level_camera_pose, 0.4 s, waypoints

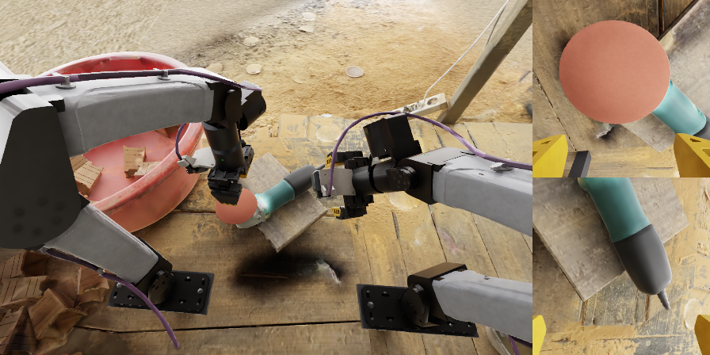R 138 490 306, -46 80 38, -9 -47 88, 91. L -84 469 299, 4 100 -8, 21 7 97, 65. Camera 751, -3 82 57, 100 4 0
R534622327454580538491453588091 L479617325504600492521507597065

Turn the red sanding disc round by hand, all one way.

R534621328452578540489449585093 L479619325503599490519509598065
